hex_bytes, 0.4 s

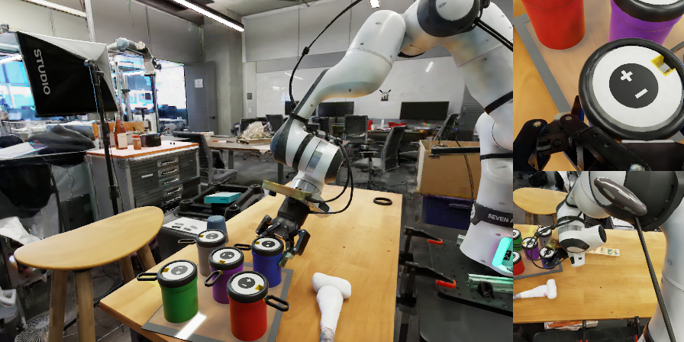R 25 366 588, -51 71 -48, -69 0 73, 76. Camera 426, 0 23 97, 100 1 0

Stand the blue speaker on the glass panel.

80A7F780B800800800000
